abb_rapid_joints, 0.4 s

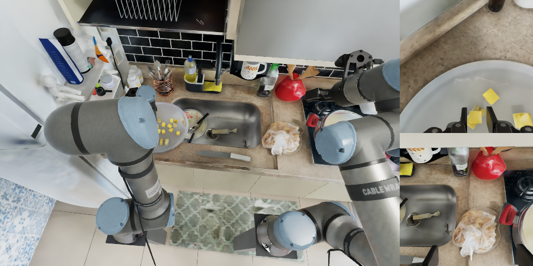R joints -72 -53 -112 -76 81 17, 377 -363 431, 50 1 -87, -1 -100 -2, 88. L joints -78 -105 -130 -15 104 -34, 523 353 54, 27 31 -91, 76 -65 0, 26. Camera -99 10 970, 51 3 -86, 7 -100 1
T_ROB_R: MoveAbsJ [-71.7,-53.3,-111.6,-76.4,81.4,16.7], vmax, fine, tool0;
T_ROB_R: g_MoveTo 87.5;
T_ROB_L: MoveAbsJ [-77.7,-105.1,-129.6,-15.4,104.3,-34.4], vmax, fine, tool0;
T_ROB_L: g_MoveTo 25.6;

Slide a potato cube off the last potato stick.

T_ROB_R: g_MoveTo 87.6;
T_ROB_L: MoveAbsJ [-77.5,-106.4,-129.8,-14.2,104.0,-34.3], vmax, fine, tool0;
T_ROB_L: g_MoveTo 0.1;
